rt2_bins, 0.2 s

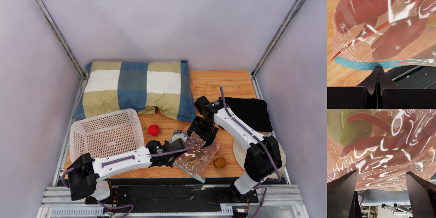R 231 -125 116, -8 14 -99, -54 -84 -8, 73. L 151 12 105, 36 -25 -90, -56 -83 0, 0. Camera -87 32 985, 50 0 -87, -1 -100 -1

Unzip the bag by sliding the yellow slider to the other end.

0 128 128 128 128 128 127 52 119 112 125 128 127 128 255
